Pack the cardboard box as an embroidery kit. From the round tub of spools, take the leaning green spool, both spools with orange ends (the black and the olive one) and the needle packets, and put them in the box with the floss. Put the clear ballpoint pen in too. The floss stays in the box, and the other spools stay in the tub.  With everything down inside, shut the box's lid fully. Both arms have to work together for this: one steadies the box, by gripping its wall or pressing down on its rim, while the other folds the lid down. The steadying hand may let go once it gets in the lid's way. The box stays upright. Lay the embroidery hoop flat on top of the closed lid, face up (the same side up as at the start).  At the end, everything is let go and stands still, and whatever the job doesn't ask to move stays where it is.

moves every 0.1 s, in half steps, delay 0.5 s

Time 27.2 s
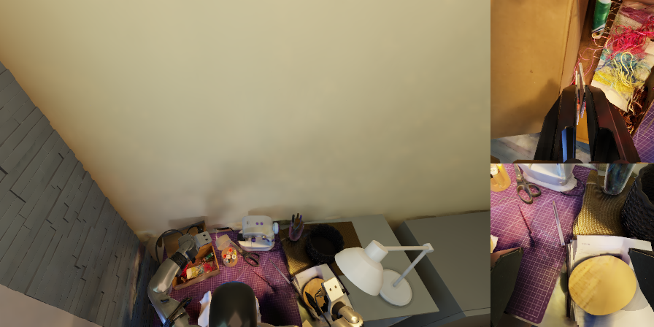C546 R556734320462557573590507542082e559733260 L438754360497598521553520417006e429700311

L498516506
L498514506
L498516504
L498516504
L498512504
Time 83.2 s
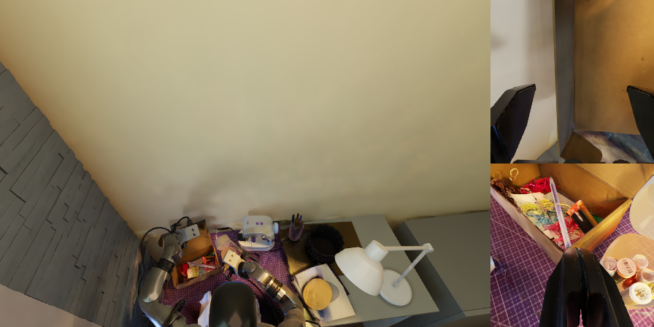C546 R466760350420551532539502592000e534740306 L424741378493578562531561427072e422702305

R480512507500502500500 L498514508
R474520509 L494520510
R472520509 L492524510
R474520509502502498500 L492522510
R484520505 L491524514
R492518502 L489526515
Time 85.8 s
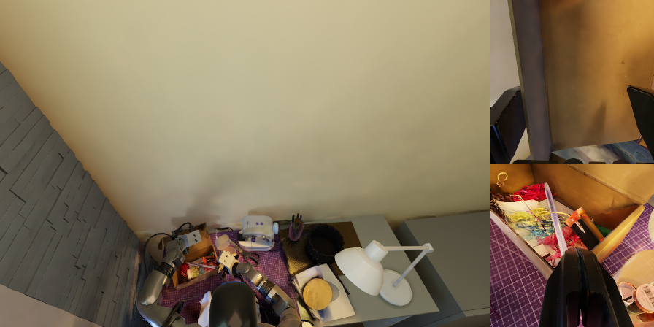C546 R459766353418546535540502592000e528741306 L425747373493579560532559426072e420704303

R508520494494502494500 L512496465492500496500
R506520492494502494500 L512496465492498496500
R506520494494502494500 L514496465492498498500
R506520492494500494500 L509500472494498498500
R506520492494500494500 L507504472492500498500
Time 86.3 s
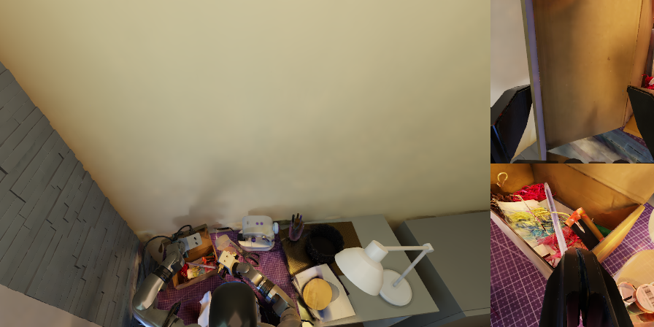C546 R459766353418546535540502592000e528741306 L428744368494581559532557425072e418701300

R508520492494500494500 L510504470492500498500
R508520494494500494500 L512504465492500498500
R506520492494500494500 L512504461492498498500
R506520492494500494500 L512506461492500498500
R506520492494500494500 L507506472494500498500
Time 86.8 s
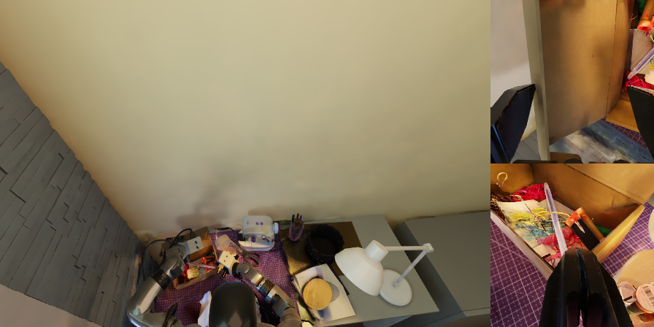C546 R459766353418546535540502592000e528741306 L430742362495583556533554423072e417699296

R506520492494500494500 L507508474494500498500
R506520492494500494500 L508512470494498498500
R506520494494500494500 L510512464492498498500
R506520492494500494500 L510514462492498498500
R506520492494500494500 L510514460492498498500
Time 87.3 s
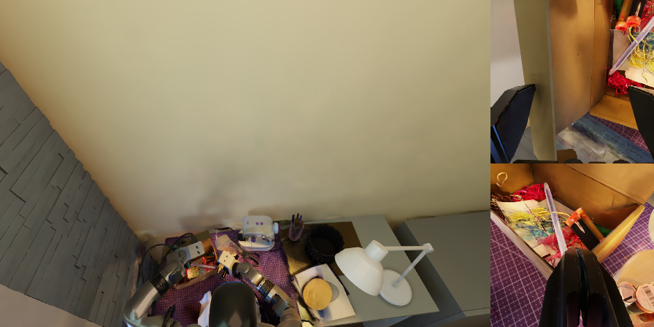C546 R459766353418546535540502592000e528741306 L433741356497584554534551421072e416698294

R506520494494500494500 L503502476494498500500
R508520494494502494500 L498488492
R508520494494502494500 L494476504
R508520492494502494500 L492482506
R506520492494500494500 L487494513
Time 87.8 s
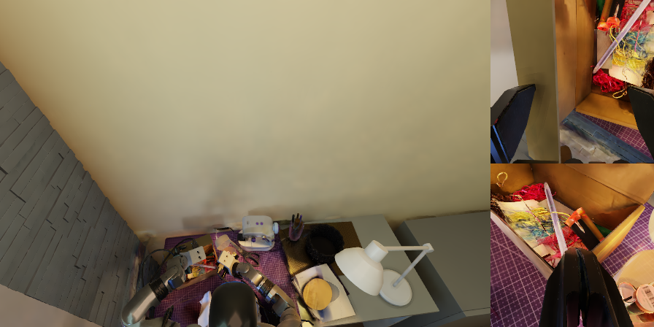C546 R459766353418546535540502592000e528740306 L435742350498586551535549420072e415698291

R506520492494500496500 L487502521
R506520492494500496500 L485502529
R506518492496500496500 L487502523
R506520492494500494500 L485506523
R506520492494500494500 L485508525
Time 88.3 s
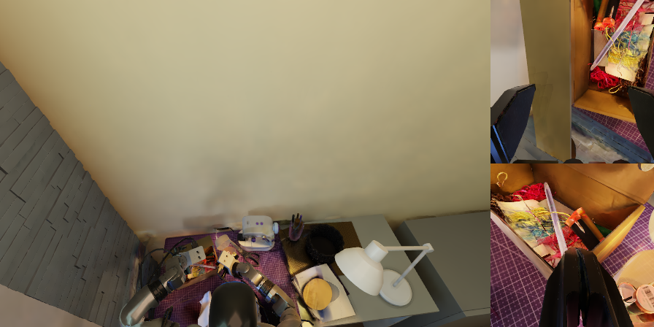C546 R459766353418546535540502592000e528740306 L435738349498587550535547419072e415697291

R508520492494500494500 L487508521
R506520492494500494500 L489520513
R506520492494500494500 L491530512
R508520492494500494500 L491534512
R506520492494500494500 L491532514
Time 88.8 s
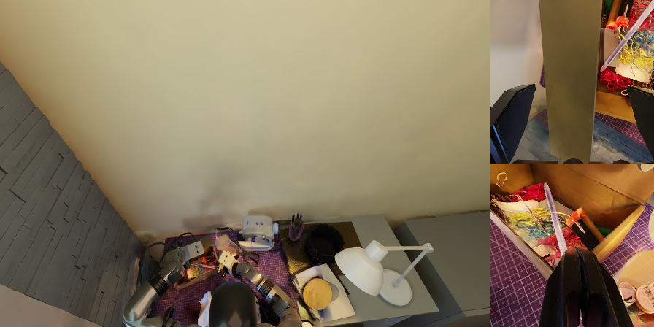C546 R459766353418546535540502592000e528741306 L433738355498587550535547419072e416697293

R506520492494500494500 L494524510
R506520492494500494500 L500516494498500498500
R508520492494500494500 L505512478496500498500
R506520492494500494500 L512514469494500498500
R506520492494500494500 L514514467494500498500
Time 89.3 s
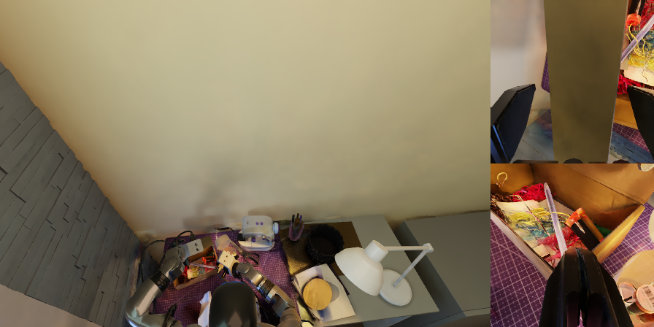C546 R459766353418546535540502592000e528741306 L431743358498587550535547419072e416699295

R508520492494500494500 L512514467494500498500
R508520492494500494500 L512514467492500498500
R508508494494500494500 L512516467492498498500
R510496495494500494500 L512516467490498497500
R512488495494500496500 L512516467490498496500
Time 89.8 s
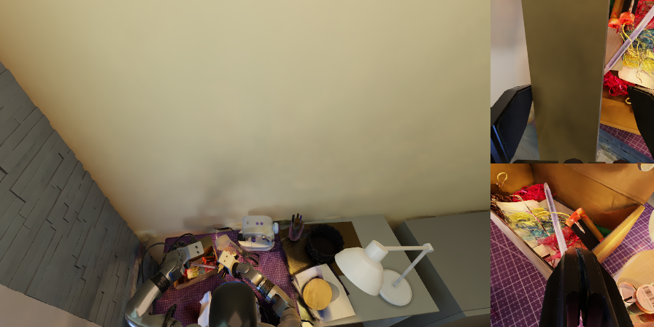C546 R459766353418546535540502592000e528741306 L432746356498587549535546418072e416700295

R518486499 L507514472492500498500
R522484505 L505514478492500498500
R526486507 L503514480492500498500
R526486509 L503514480492498498500
R526486509 L507518474490498497500
